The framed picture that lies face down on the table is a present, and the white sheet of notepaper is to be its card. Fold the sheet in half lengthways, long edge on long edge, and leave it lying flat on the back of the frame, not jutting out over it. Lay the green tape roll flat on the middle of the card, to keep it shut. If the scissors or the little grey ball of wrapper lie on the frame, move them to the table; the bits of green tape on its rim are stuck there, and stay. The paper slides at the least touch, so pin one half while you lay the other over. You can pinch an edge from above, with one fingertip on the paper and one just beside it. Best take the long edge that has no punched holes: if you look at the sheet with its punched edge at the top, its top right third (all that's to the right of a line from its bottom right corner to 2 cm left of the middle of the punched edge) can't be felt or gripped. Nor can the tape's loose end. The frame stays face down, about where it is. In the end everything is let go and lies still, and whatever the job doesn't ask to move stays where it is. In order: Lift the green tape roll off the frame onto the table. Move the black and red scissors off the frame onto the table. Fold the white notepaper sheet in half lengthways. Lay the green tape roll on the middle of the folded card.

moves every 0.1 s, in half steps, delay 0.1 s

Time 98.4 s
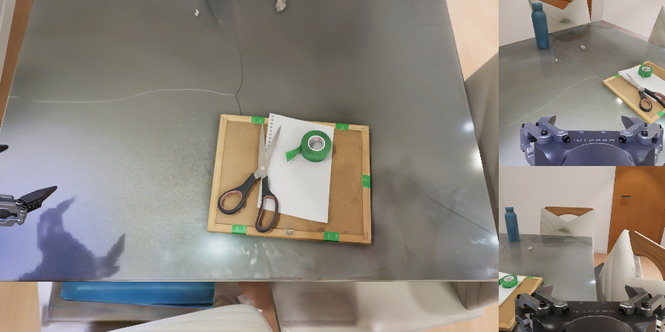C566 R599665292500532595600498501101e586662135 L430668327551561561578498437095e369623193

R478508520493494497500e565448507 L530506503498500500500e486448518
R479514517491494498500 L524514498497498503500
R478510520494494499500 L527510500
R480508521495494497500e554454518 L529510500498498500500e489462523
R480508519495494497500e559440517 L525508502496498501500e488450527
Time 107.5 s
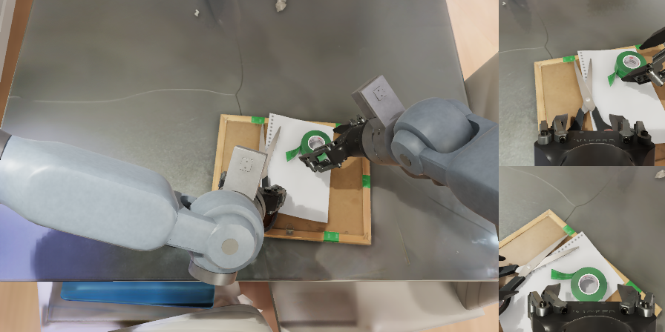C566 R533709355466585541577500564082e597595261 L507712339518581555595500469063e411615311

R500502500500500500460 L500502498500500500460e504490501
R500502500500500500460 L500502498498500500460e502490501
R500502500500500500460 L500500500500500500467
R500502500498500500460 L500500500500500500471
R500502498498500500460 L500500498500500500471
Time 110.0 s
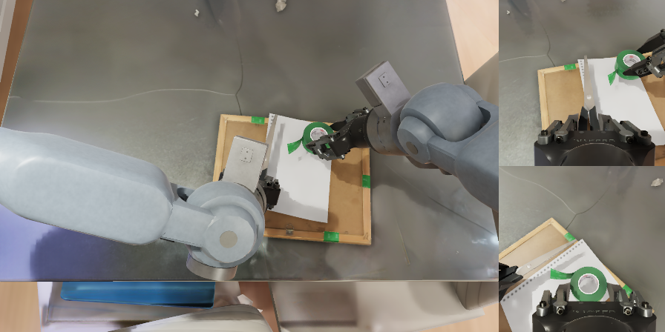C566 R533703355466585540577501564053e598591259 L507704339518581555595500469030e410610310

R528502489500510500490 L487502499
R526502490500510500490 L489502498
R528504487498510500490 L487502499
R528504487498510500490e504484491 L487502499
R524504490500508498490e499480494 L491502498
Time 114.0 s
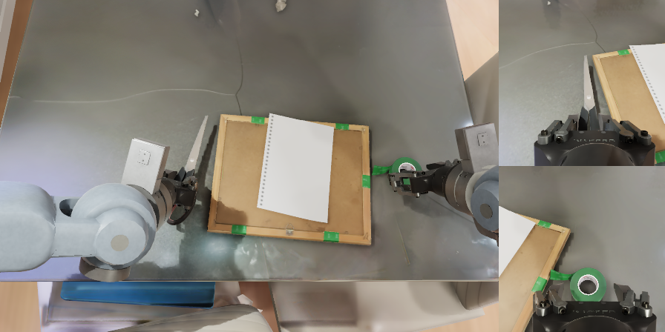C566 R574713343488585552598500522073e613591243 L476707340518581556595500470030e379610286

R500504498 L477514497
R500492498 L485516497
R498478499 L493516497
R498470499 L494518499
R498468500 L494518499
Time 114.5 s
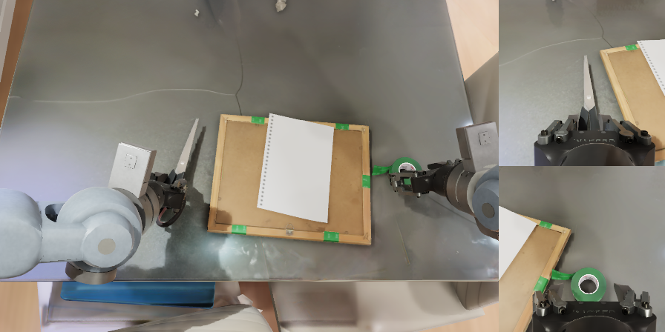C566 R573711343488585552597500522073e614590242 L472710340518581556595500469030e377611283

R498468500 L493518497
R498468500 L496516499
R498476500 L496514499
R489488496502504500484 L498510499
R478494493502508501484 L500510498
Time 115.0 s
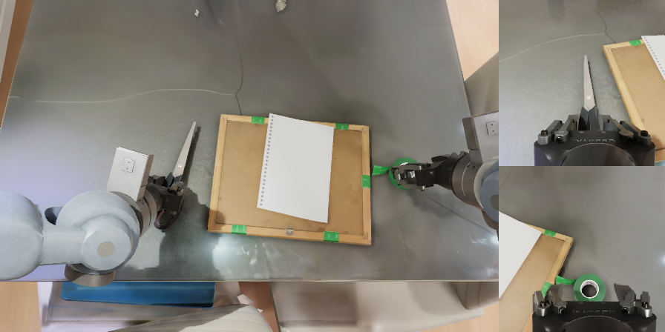C566 R573705343488585552597500522073e614586240 L471712340518581556595500470030e377611283

R467496491502510501489 L500510498
R468496493504510501500 L501510498
R465498490504506501500e504516501 L502510500
R469498489502508501500e506516501 L502510500
R478498493502506501500 L500508498
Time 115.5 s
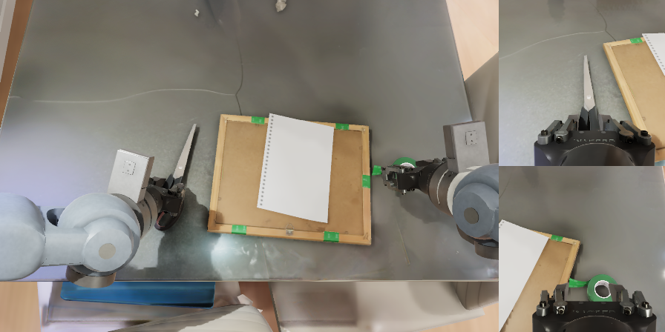C566 R566703341494583556599499513059e614588241 L471714340518581556595500470030e377612283

R476498493502504501484 L500506498498502500520
R473500492502508501484 L500504498498502500520
R467500491504508501489 L498504500500500500517
R467500491504508501500 L500502500500500500506
R469500489502508501500 L500504498
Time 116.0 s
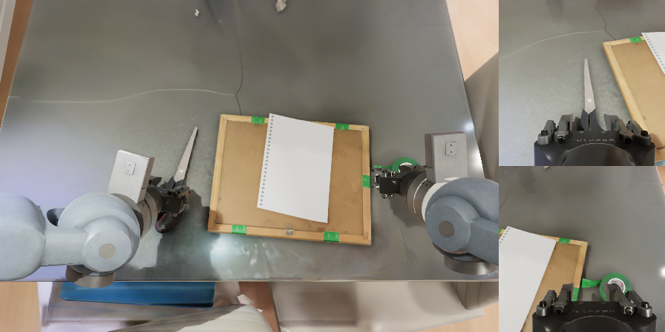C566 R560703340497581559600499505043e613589243 L471714340518581555595500469048e377612284

R467498489502506500500 L500504498
R473498492502506500500
R472502492502506501485e498520511
R473504492502508501485e498524511
R469504491502508501490
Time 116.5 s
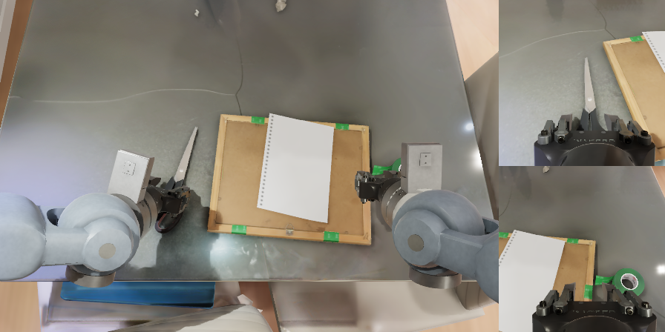C566 R554702338501579561600499499038e611592246 L471715340518581555595500469049e377612284

R468502493504508501500
R470502493504506501500
R471504490502506501500
R476502493502506501500
R478506495 L500494500
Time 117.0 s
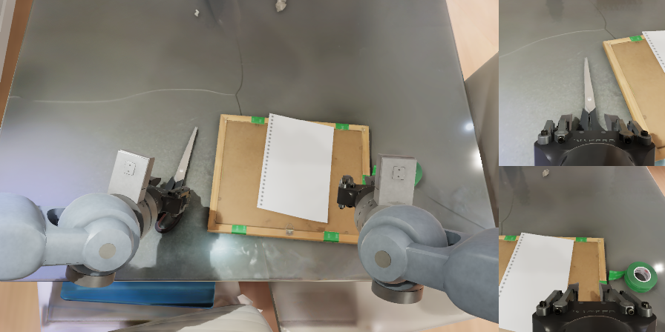C566 R547703337506577563600500491029e608595251 L471715340518581555595500469049e377612284

R483510496500502500500 L500488500
R485510497 L500484502
R485508499500504500500e496520509 L501482504
R492506500e497520507 L501484504
R488506501 L501484504
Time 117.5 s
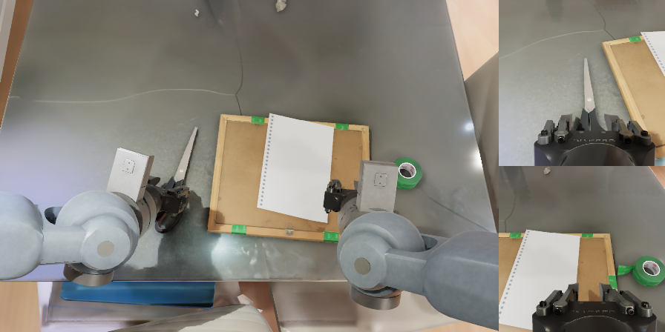C566 R543705336507577563599499489029e606598254 L471714339518582554595500469049e377612283

R492504502 L500486502
R492504500502502501500 L500486502
R492504500 L500486502
R491506498 L501486504
R492504500502502500500 L501488504
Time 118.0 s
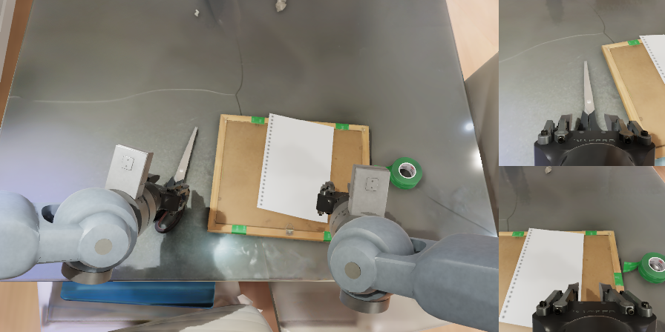C566 R541707336508577564599500488029e604601256 L471711339518582554595500469049e376611282

R492504502 L500488502
R490504500 L499486502
R492502502 L500486502
R492504500 L501486504
R492504500500502500500 L500486502
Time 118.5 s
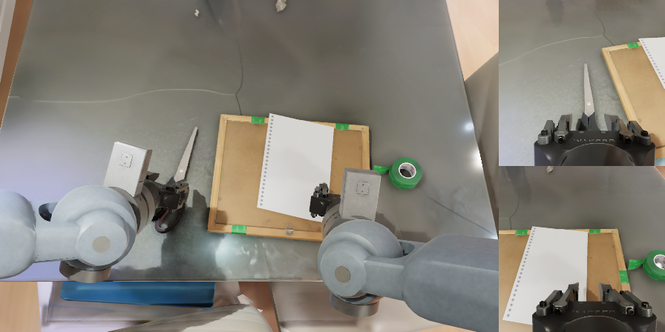C566 R539708335508576564599500487029e603602258 L471709340518582555595500469049e375611281

R496502501 L499488504
L500492502
L500494502
L500494502
L500496502
L500494502
L500496502
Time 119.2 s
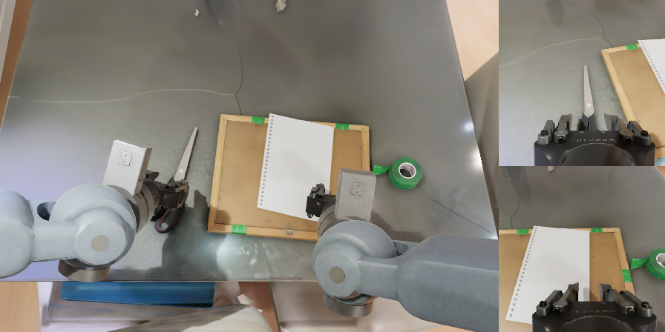C566 R538709335509576564599500486029e602603259 L471708340518582555595500469049e375611280

hold
hold
hold
R498508500 L511496495501508498489
R498516500 L522492491505518495489
R496516501 L522494489505520495492
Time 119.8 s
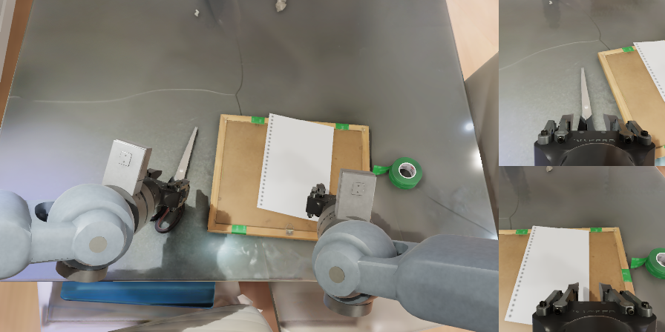C566 R538709336509576564599500486029e602603259 L473707340522580555594499465043e374611279

R498518500 L519498485503520495487
R496518501 L523496484503520495488
R498518499e500524502 L522496487503518495492
R498510499502500500471e504520499 L522494487503520495487
R500506498500500500471 L521496485503522495488
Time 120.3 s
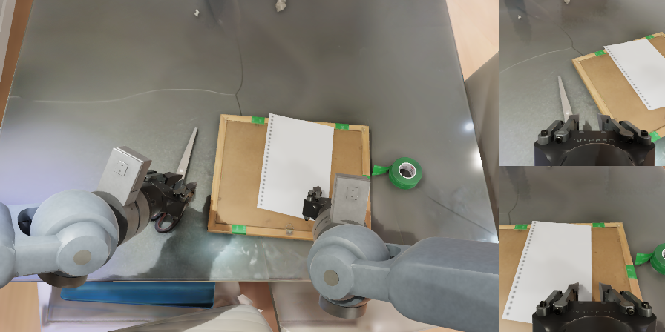C566 R537713336509576565599500486023e601607260 L479705337536577553585497448026e371612274

R501504498498500500483 L520496489503518495492
R500504498500500500493 L518498490503518497489
R500502498500500500493 L522498489505522497491
R500502498500498498493 L518500490503518495495
L516502490503518495492
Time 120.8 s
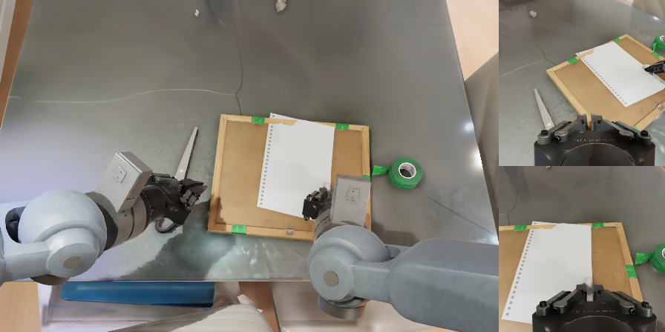C566 R537713336509576565599501485009e601608259 L485703333548573549574496433008e369612270

L520502489505520495493
L516504490503518497500
L516506488501518498500
Re505510497 L518506490503520495500
Re505512497 L516506490503518495500
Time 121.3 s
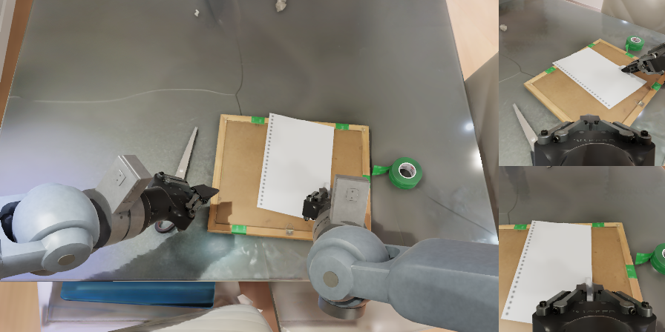C566 R537713336509575565599500486009e601608259 L492701330561568541559496419000e368612269

R499496494499502502493 L514508491503516497500
R498490492499500502493 L518506490503516497500
R500486492501500504493 L516508490501516498500
R501484496 L513506493501514498500
R500482498 L509508494501512498500
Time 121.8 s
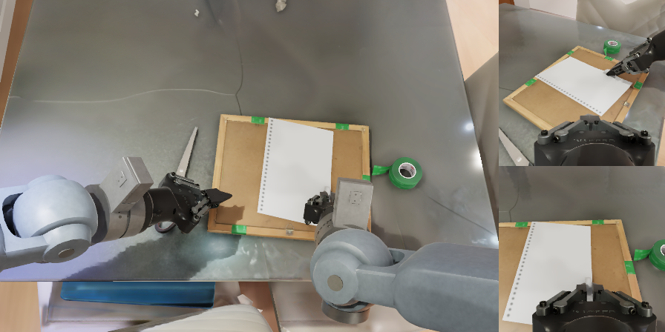C566 R537713334508576564599501486009e603608258 L496701328569564534547497412000e369612271

R500480500503500503493 L510508491501512498500
R502482500 L509508494502510500500
R504482499503500503493 L509506494502510500500
R500482498 L508506492500508500500
R502484500503500503493 L507508494500508500500
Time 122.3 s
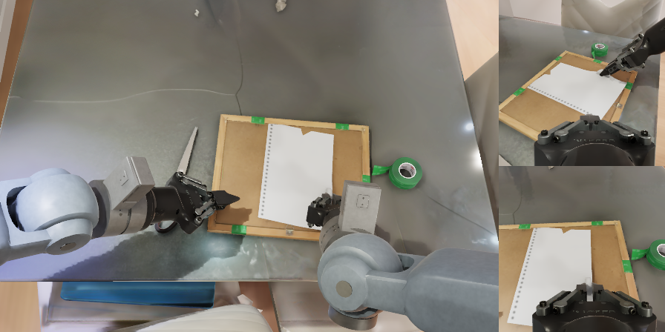C566 R537710332506576564599504487008e605607256 L500701327574561528537498407000e370612273

R499486502 L505506495500506498500
R499486506 L503508495500506500500
R497484507502500501493 L504508493500508500500
R497484505 L509506494501508498500
R497484505501500504493 L507508494502508500500
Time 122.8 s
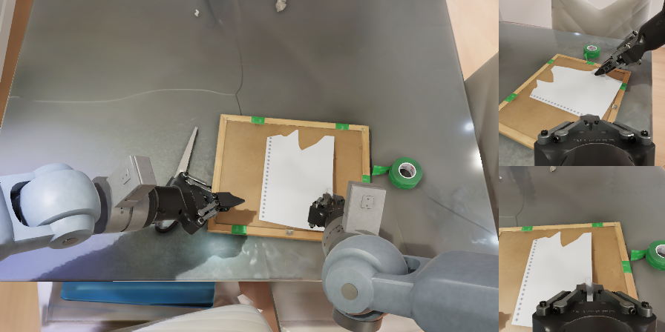C566 R537708331505576565599505487008e607606254 L502701326576560525532499405000e371612275

R495484505e510506489 L506508492500508500500
R497482507 L507506494500508498500
R495486503503500503493 L507506494502508500500
R499486502 L505508495502508500500
R501488504 L503506495
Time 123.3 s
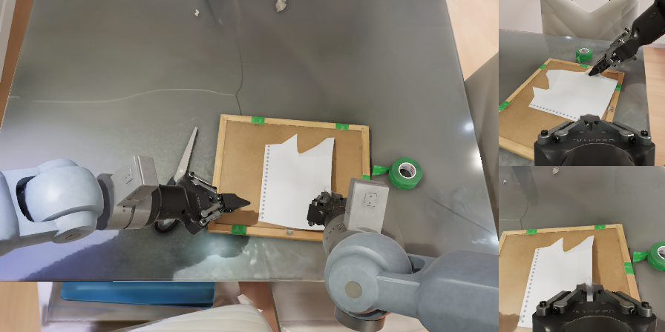C566 R536706331502576565599508487008e608606253 L504702324579558520524500403000e373612277

R499490506 L498508499
R501492506 L499506496
R501492506 L499506496
R501496504 L500504498
hold
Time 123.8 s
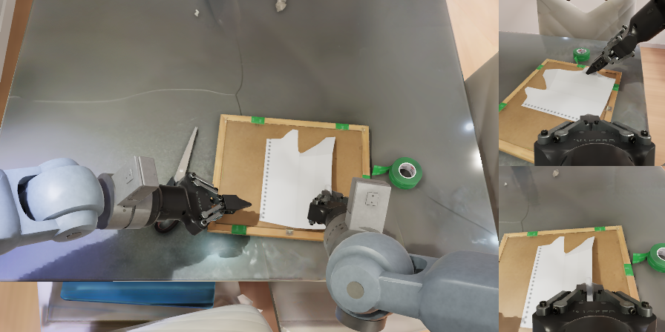C566 R536705331502576565599508487008e609606252 L504702324579558519523500403000e373612278

hold
hold
R500500502 L509508502
L519514504
L522516507
R500500502 L522516507
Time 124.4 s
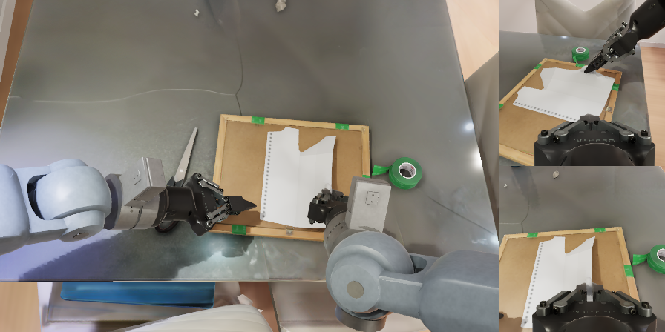C566 R536704332502575566599508487008e609606252 L507704324579558518523500403000e376612281

R500500502500502500493 L522516507
L518512506
R496500501 L516512509
R499500502 L521514510
L523516509
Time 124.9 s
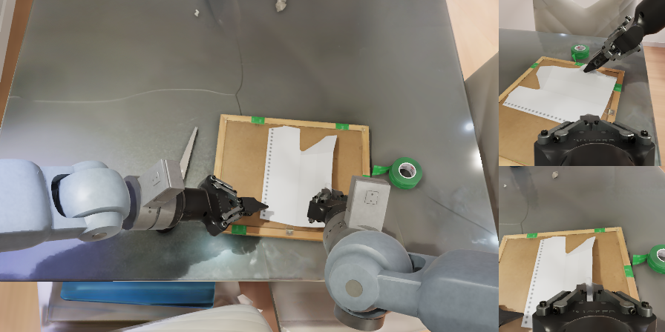C566 R536704332503575566599508486008e608606253 L512708325579558518523500403000e380612288

R500500502500502500493 L523516509
L516512509
L514514509
L514520509
L510514506
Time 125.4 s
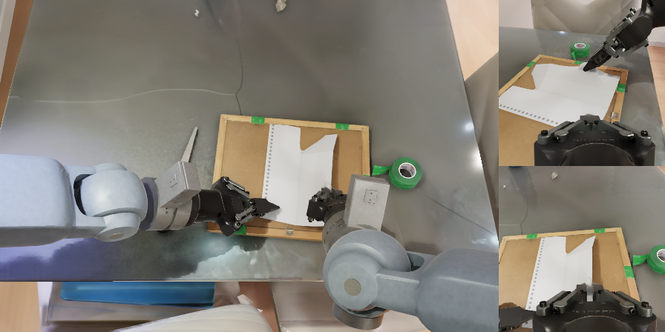C566 R536704332503575566599508486008e608606253 L517713327579558518522500403000e386614294

R490494502 L503504505
R480486503501502504493 L499502504
R474482504
R476482503501500504493 Le506490507
R474482504 Le508490506
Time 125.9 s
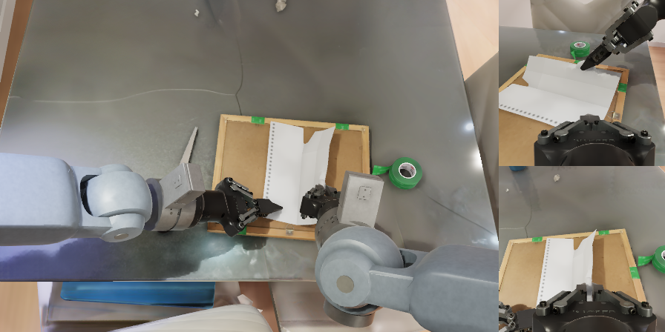C566 R532702333502575566598510485008e607606254 L518714327580558518523500403000e388615295

R482486502
R478488503500498502493
R476490503499498504493e497512505
R472492504501500504493e494516508
R472494504501500504493
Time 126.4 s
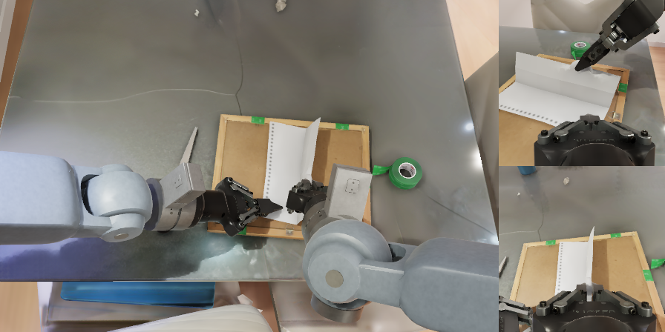C566 R526699334500575566598513485008e605607256 L518714327579558518523500403000e389614296

R474494502
R476500503501500504493
R474506504
R472508502499500504493
R472508504
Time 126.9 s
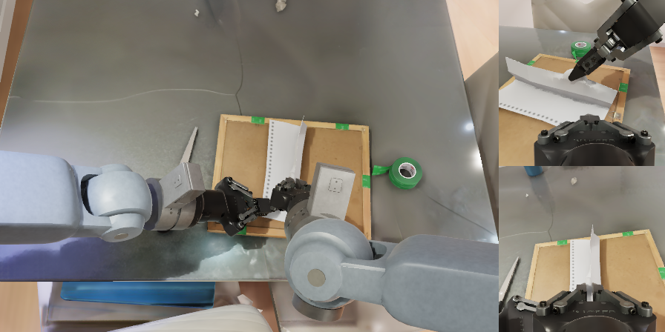C566 R519699335498575566598516485008e602609259 L518714327579558519523500403000e389614296

R481506505501500504493e493524506
R482510502e497530503
R482518502501500504493
R476520503501500506493
R478518503
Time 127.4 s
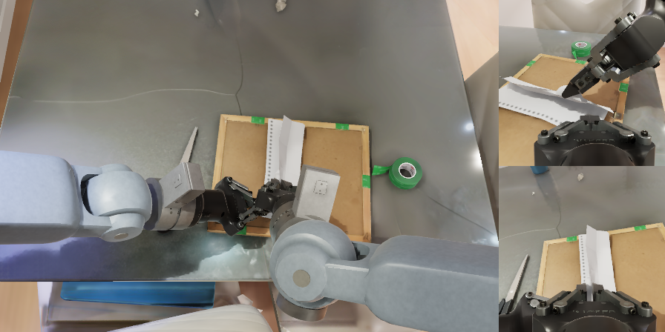C566 R514702335495574567597520485008e599615261 L518714327579558519523500403000e388613296

R488510501500500502514 L491492496
R496504501500498500513 L482484494
R500500502500500500509 L480480492
Re505514495 L486474491
Re505516495 L485472489
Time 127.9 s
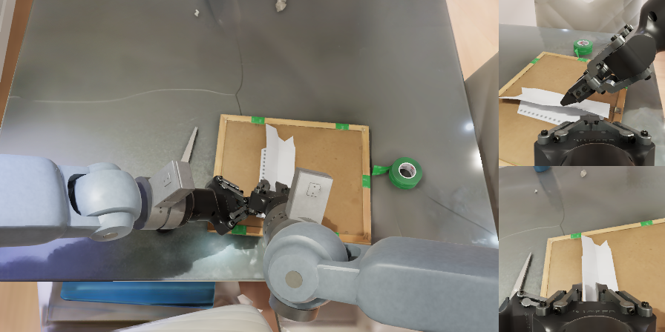C566 R511704336494574567597521485019e598617262 L514713327579559519524500403000e385612293

L485472489
L494480491
L494480493
L488478491
L484474491
